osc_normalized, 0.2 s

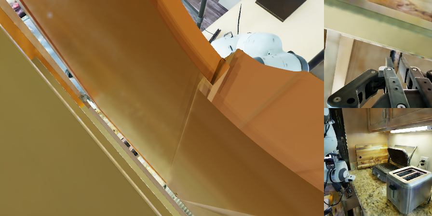R 293 343 151, 9 0 -100, -24 97 -2, 17. Camera 705 218 1484, -25 -25 -93, -72 70 0

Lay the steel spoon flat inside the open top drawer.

[0.000, 0.012, -0.031, -0.022, 0.019, 0.005, 0.99]
